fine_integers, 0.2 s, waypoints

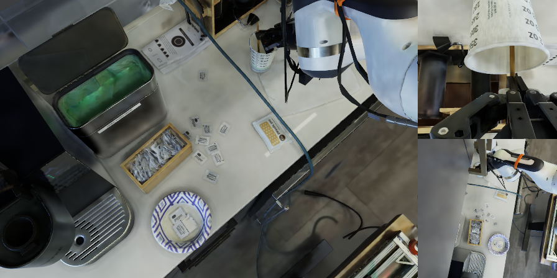R 717 -238 141, 77 13 -63, -14 99 3, 5. Camera 335 209 837, 30 -20 -93, -59 -80 -2
71689,-23766,14130,-1446,22463,1131,493

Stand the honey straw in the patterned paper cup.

71710,-24051,14218,-1622,22412,795,0
